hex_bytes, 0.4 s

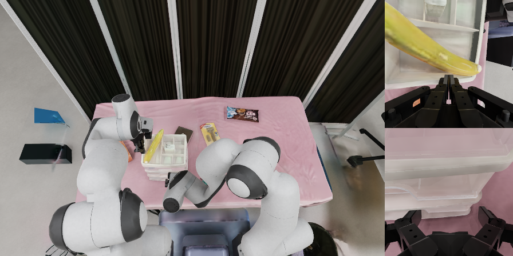R -94 1217 435, 4 79 61, 100 0 -7, 84. L -265 999 505, 7 98 -19, 2 -19 -98, 2. Camera 1244, -2 85 53, 100 2 0

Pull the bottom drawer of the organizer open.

8087FA805800800800015800800800800800800FE9
